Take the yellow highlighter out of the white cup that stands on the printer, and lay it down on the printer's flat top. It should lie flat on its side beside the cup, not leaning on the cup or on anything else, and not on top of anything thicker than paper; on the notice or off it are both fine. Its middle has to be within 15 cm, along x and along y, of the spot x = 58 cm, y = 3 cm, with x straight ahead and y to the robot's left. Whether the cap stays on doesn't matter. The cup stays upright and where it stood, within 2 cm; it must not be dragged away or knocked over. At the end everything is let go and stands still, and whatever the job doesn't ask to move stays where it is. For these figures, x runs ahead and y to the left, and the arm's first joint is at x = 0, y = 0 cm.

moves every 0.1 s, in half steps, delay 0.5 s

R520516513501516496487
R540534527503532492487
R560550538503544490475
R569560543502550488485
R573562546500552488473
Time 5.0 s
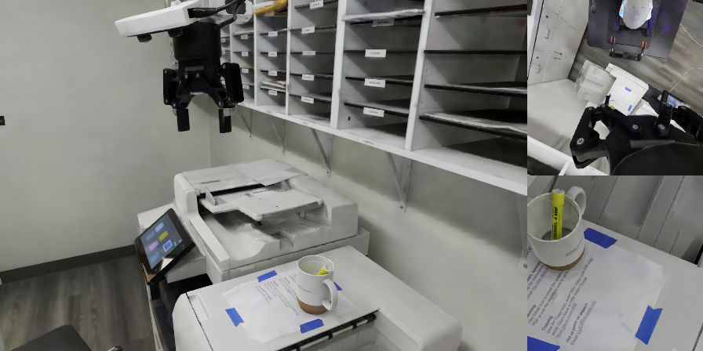C519 R473533395504599489417509555088e396467310

R575560546500554486483
R575558546500554486473
R575552546502554484479
R575550548502554484489
R576550550502554484500
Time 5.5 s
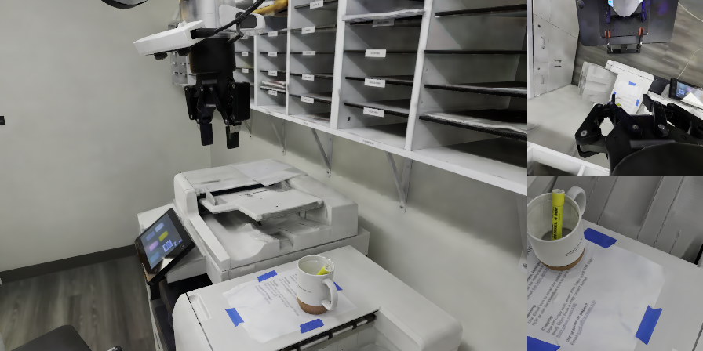C519 R481541401506599491433511574060e399465316

R576552550502554486500
R578554550502554486500
R578556550502554486500
R578556550502554486500
R576558552502554486500
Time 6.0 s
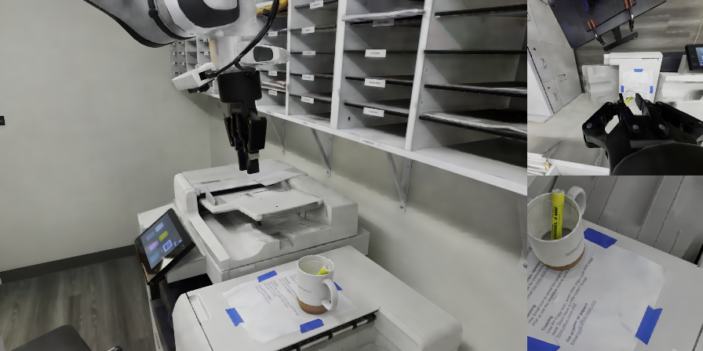C519 R493553409511599490463514592033e408464327

R574558552502554486500
R574562552502554486500
R574562550502554486500
R572566550504554485500
R572566548504554485500
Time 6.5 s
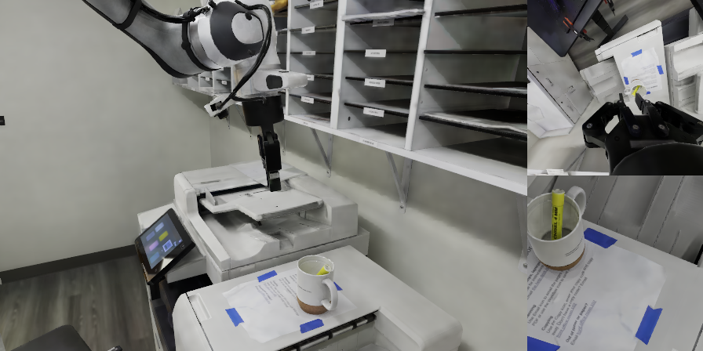C519 R505564416515598487497514599033e419465337

R569568547504554485500
R569570545504554485500
R567574543504552485500
R563576544502552486500
R547554534501538490500
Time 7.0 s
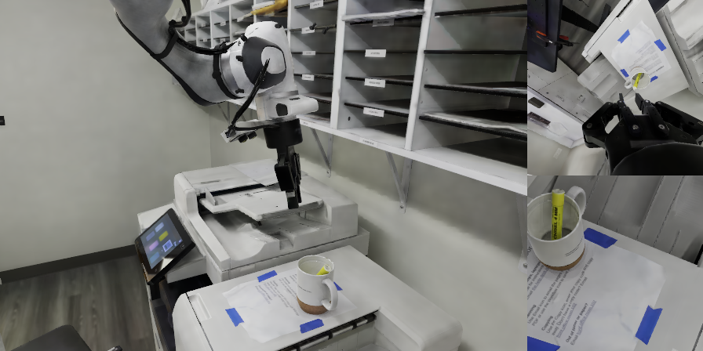C519 R515577423517597483532511594033e431470348

R541550533501534490500
R536544527502532488500
R536540523502530488500
R529532518501524490500
R524528515501516492500
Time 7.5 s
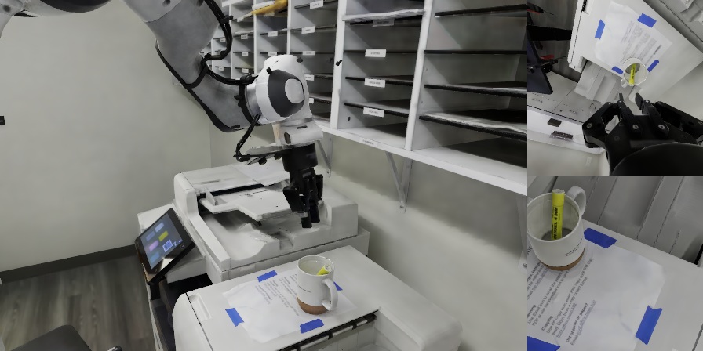C519 R524591429518596479561506579033e442477358

R522524513499512494500
R518522512499508494500
R518518512499506494500
R516518512501506494500
R516516510501506494500
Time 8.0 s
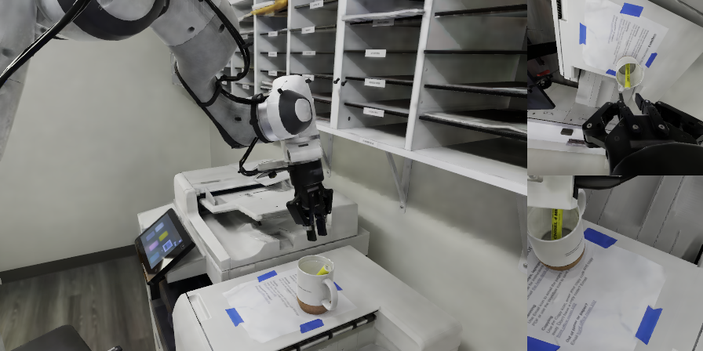C519 R528599431518596477573503568033e447483363

R515516508499506494500
R515514508499504494500
R515508508499502494500
R513502508
R513498508
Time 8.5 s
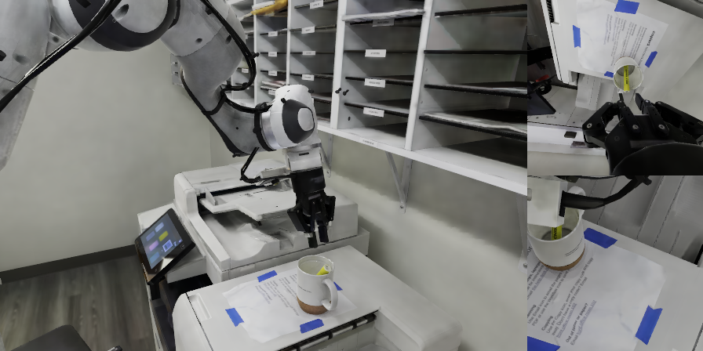C519 R528604432517596476576502565033e449485366

R513496508
R513496506
R509498505
R505500503
hold
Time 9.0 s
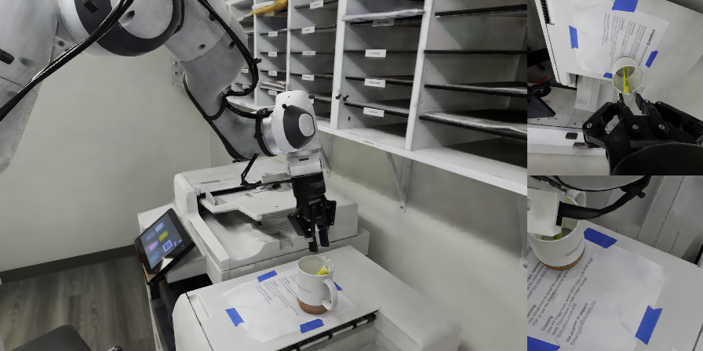C519 R529606432518595476577502564033e449486367

hold
hold
hold
hold
R494522499
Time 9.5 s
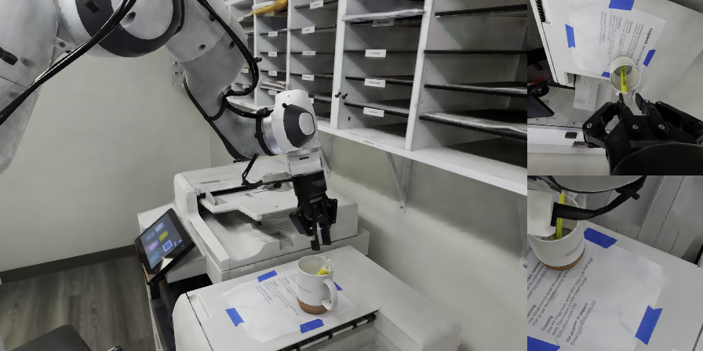C519 R530605433520595476577500563033e449487368

R488544500
R489564495
R491570493
R495564491
R497552490
R497538490
R497528492
R497522494
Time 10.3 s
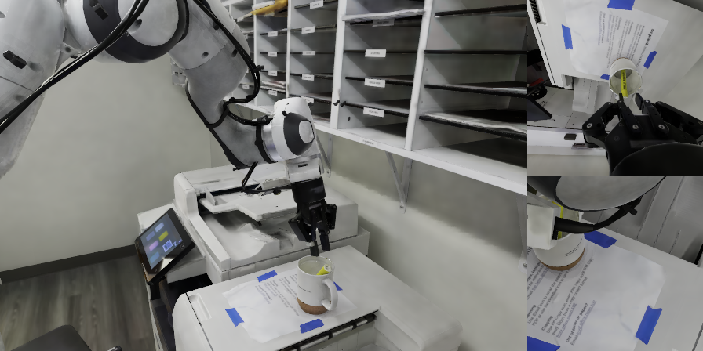C519 R530612433520595476577500563033e451489369

R495518495
R495516495
R495518495
R497518494
R497516494
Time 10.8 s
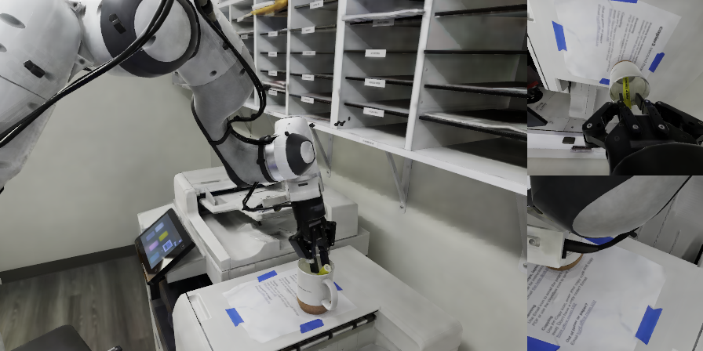C519 R530621433520595476577500563033e453493372

R495510495
R495504497
R495500497
R495498497
R495498497
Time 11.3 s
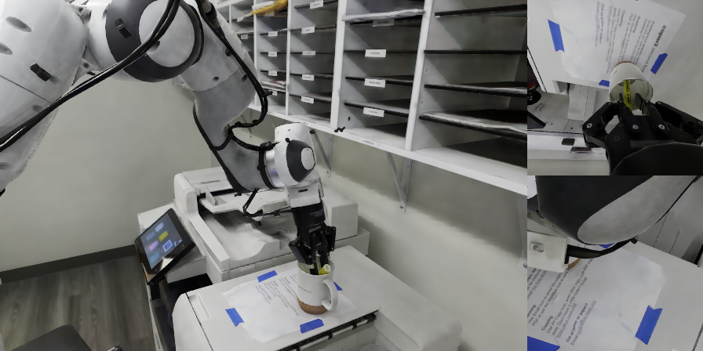C519 R530624432520595476577500564033e454494372

R495498497
R495500497
R495498497
R497498496
R497498496
R497498496
R498498498
R498496498
R498496498
R498496498
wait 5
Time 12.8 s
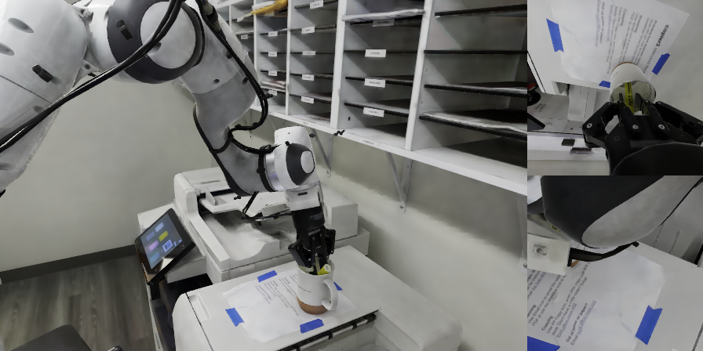C519 R530625432520595476577500563033e454494373

R500500500500502500467
R502500502500502500467
R502500502500502500469
R502500502500500500479
R502500502500500500483
R502500502500500500483
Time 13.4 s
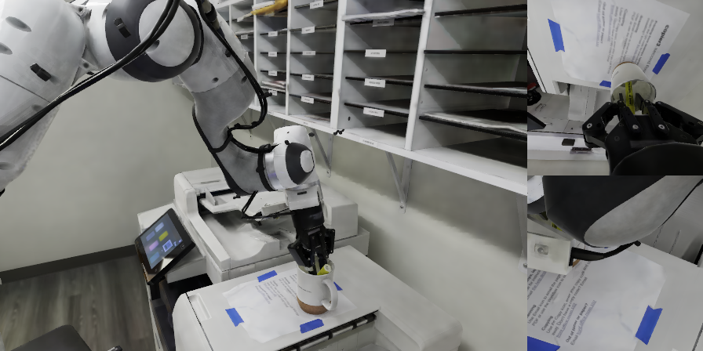C519 R530624432519595476577500563031e454494372

R502500502500500500483
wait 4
R505480495
R509460491502502502490
R511432478513506508490
R509412466525508517490
R496400454532510524490
R482398448538512525490
R455406454540512525490
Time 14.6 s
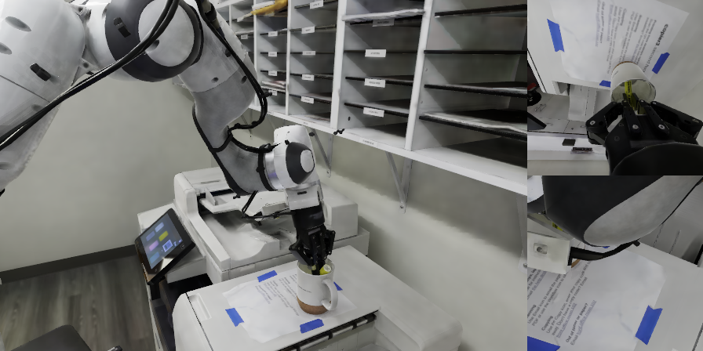C519 R531623431520595476578499563017e453492371

R432416463542510524490
R434446477531506518490
R447470485518500512490
R465492493509498505490
R474502502507498503490
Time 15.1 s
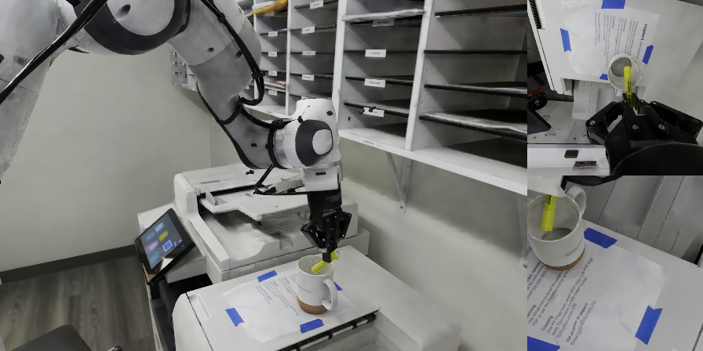C519 R534606426509599492584497555017e451484361

R482506503505498503490
R486504502505498503490
R492500499
R496498499
R498496498
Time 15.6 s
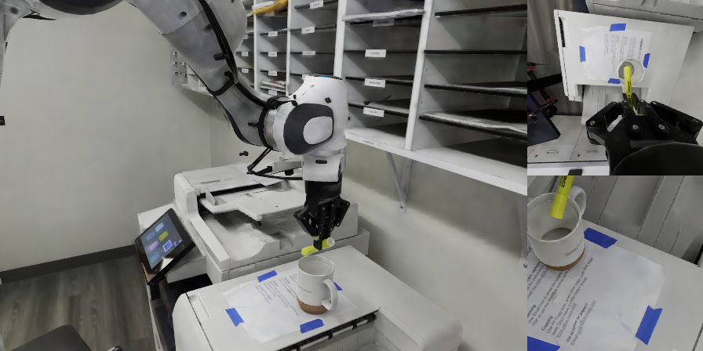C519 R528599423503600503585496552017e446477352

hold
hold
hold
hold
hold
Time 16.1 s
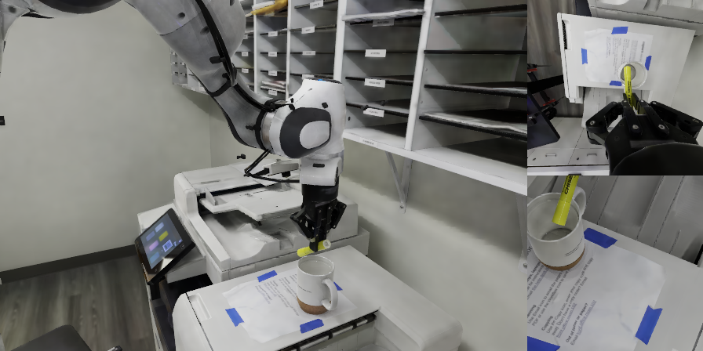C519 R526600423501600505585496552017e446476352

hold
R472504500511504507490
R441506498522508511490
R441504494520508511490
R434518489520508511490
R430530492522508511490
R433540495524508511490
R436556493524510513490
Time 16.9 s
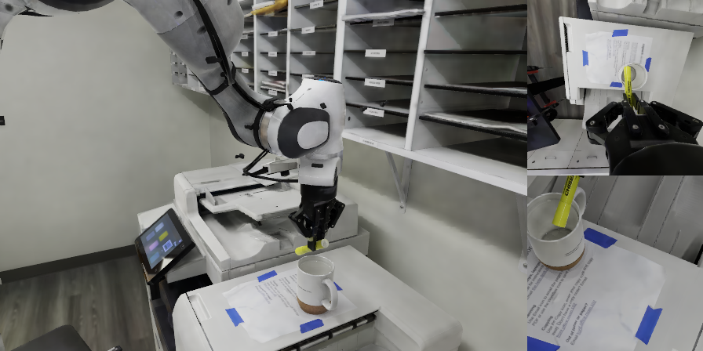C519 R523600424498599510586496551017e445476351

R443566494524510513490
R449570495524510513490
R456580500524508513490
R462588505524508513490
R471590508522508513490
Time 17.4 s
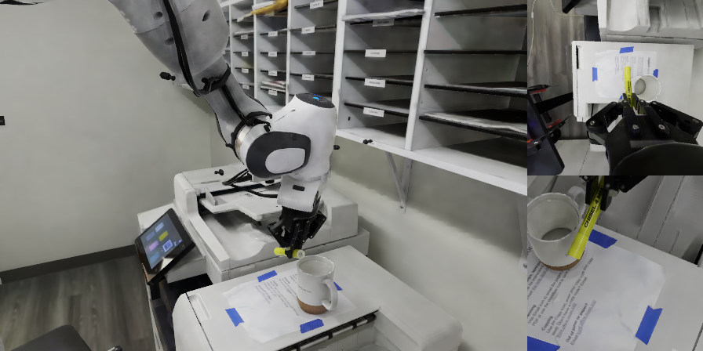C519 R510606424491596526589497545017e443474348

R477596509524508513490
R486596512524508513490
R490590514522508513490
R500564516516506510490
R507554523513504508490
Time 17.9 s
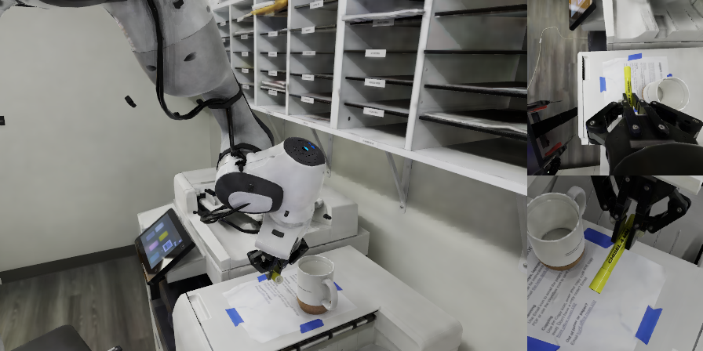C519 R500619422485590542592497539017e448476347

R512546529513504504490
R512542529511504505490
R512542525511504505490
R511536523508504503490
R513532522507502503490
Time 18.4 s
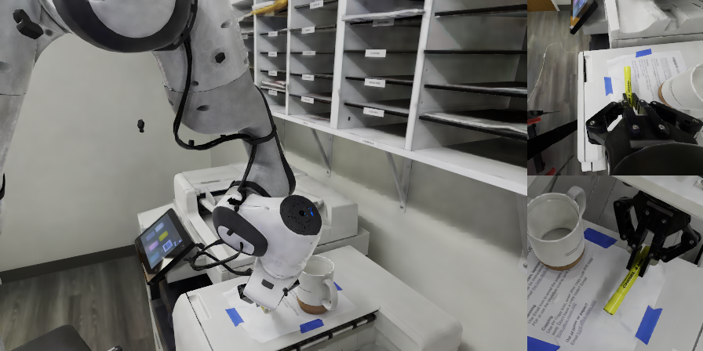C519 R495634420481583552594500535017e460484346

R513530520
R513528520
R513528520
R513528518
R513522518
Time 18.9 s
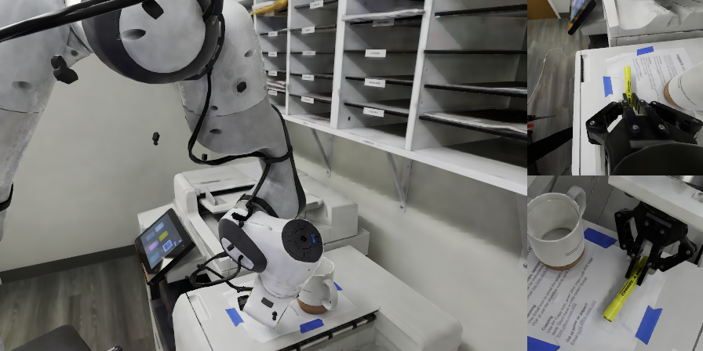C519 R495639421480581556594500533017e466489346

R513518518
R514512516
R514510516
R512508516
R512510516
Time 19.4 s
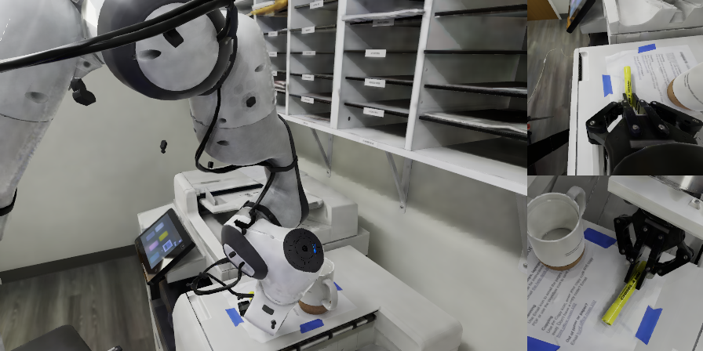C519 R495643421480580556594501534017e468492346

R510510513
R505508509
R503506506
hold
hold
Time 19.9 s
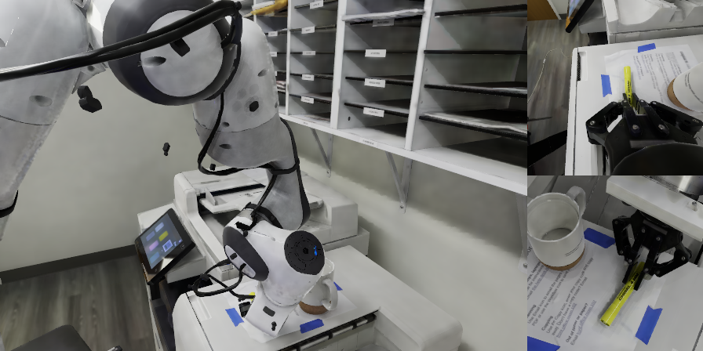C519 R496643422480580556594500533017e469493346

hold
hold
hold
hold
R498496498
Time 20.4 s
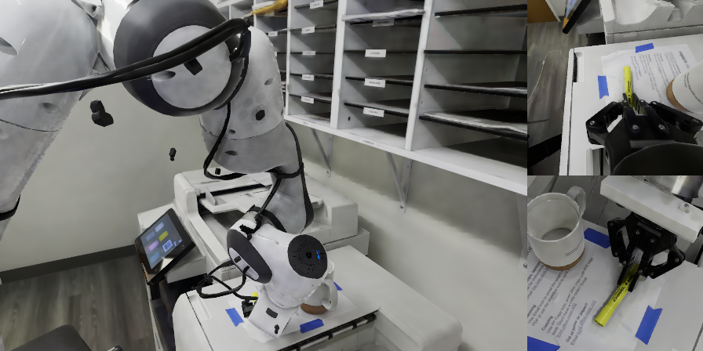C519 R497645423480579557595501533017e471495346

R498496498
R498496498
hold
hold
R500496498
R500496498500500498523
R498498498500500500523
R498498498500500500523
R495500497500500500515
R495500497500500500505
R496500499
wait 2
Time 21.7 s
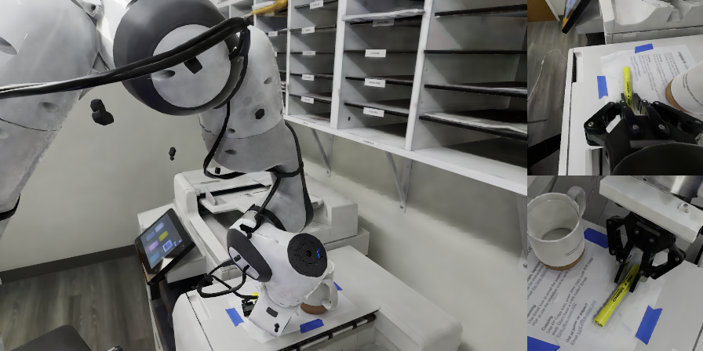C519 R497644424480580557594500533034e471494346

hold
hold
hold
hold
R502480498500500500516
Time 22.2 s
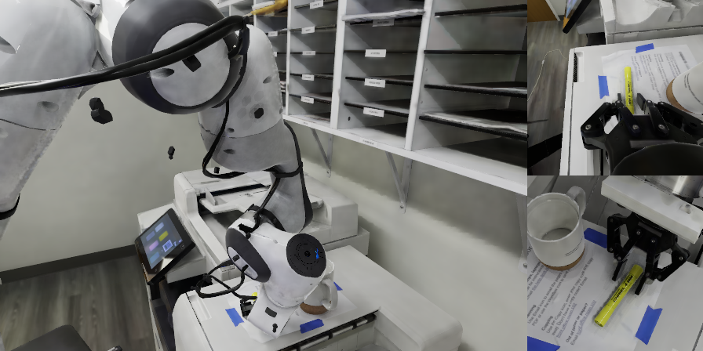C519 R497644423480580557594500533040e470494346

R501460496500500500516
R504420487500500500529
R503384479500502502520
R504358469501500504531
R502344455499500504526
R498384456499500506517
R491430463497500507507
R484472474497498507500
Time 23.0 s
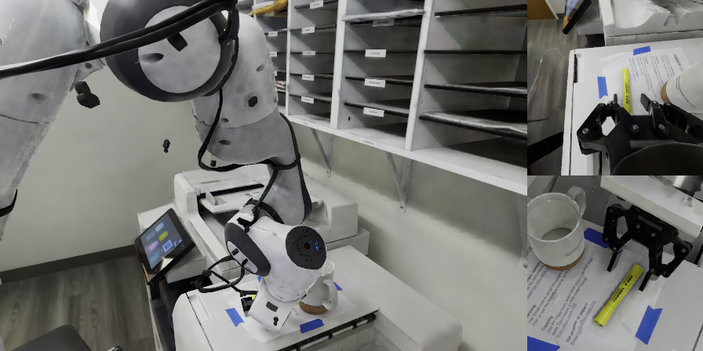C519 R498637423482580557595498532062e465489345

R484498484497498508500
R488506490497498508500
R493504493499498508500
R499502496499498506500
hold
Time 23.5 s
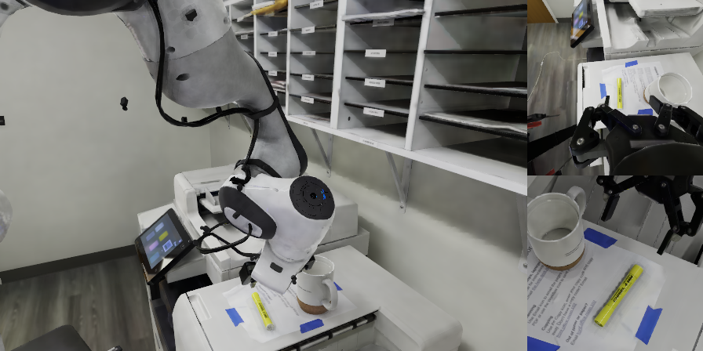C519 R500617419484580558595496532088e450476342

R505500503
R505500505
R505498507
R505500505
R505502505
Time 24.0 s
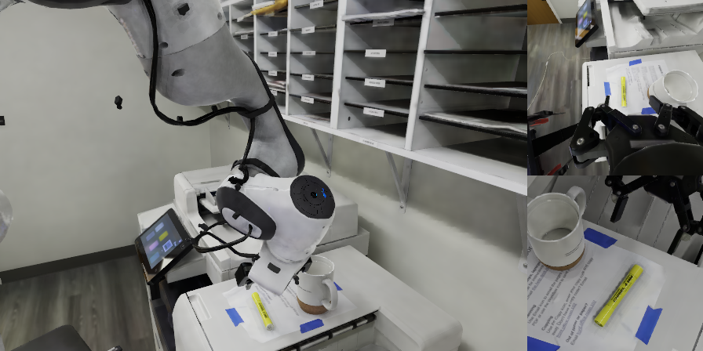C519 R498618417480580556594500533088e449475342

R503502504
R500504502
hold
hold
hold
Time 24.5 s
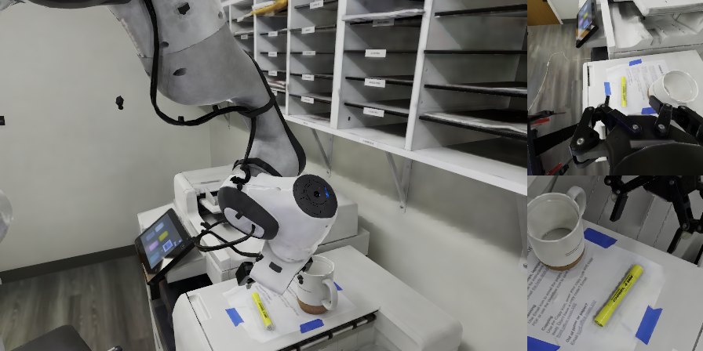C519 R499617417480580557594500533088e449475342

hold
hold
hold
hold
hold
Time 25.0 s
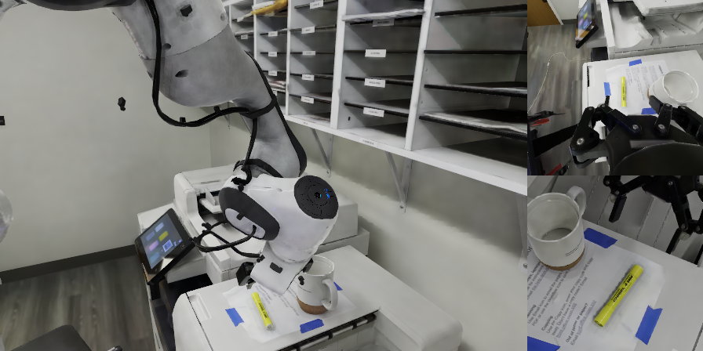C519 R499618418480580557594500533088e450476342

hold
hold
hold
hold
hold
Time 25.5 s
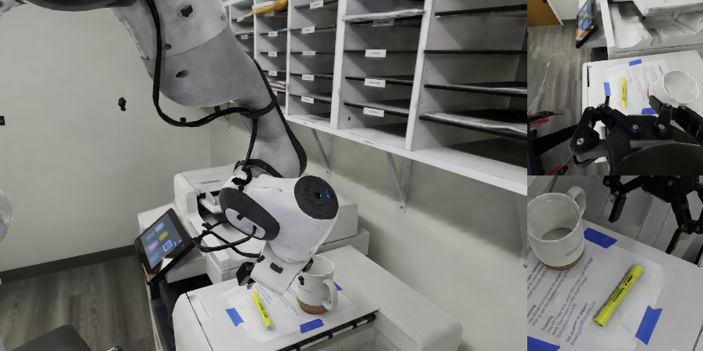C519 R499618418480580557594500533088e450476342

hold
hold
hold
hold
hold
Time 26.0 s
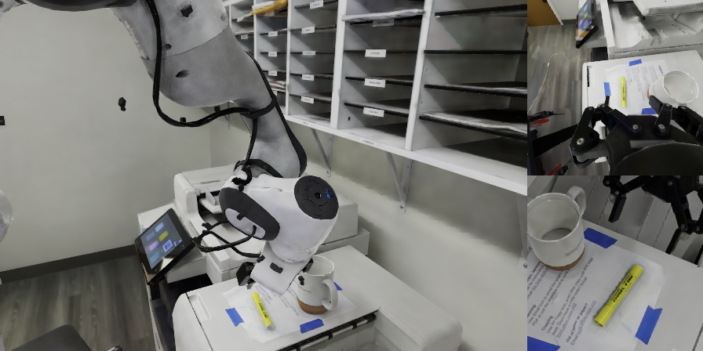C519 R499618418480580557594500533088e450476342

done
